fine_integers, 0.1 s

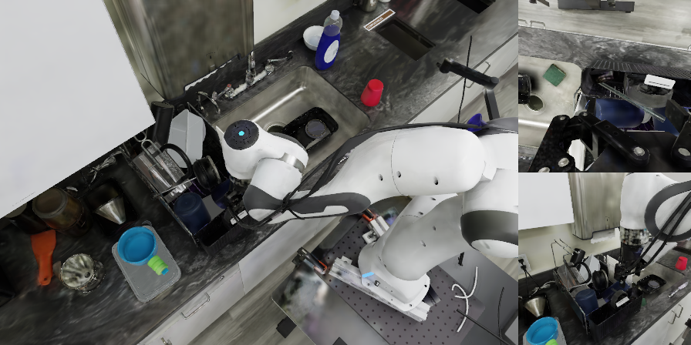R 392 191 406, 4 -6 -100, -3 100 -6, 88. Camera 69 466 1367, 32 -32 -89, -70 -71 0
39226,19083,40594,-415,31044,-949,8810

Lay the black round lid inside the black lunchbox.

39035,21109,40780,-210,30452,-358,8778
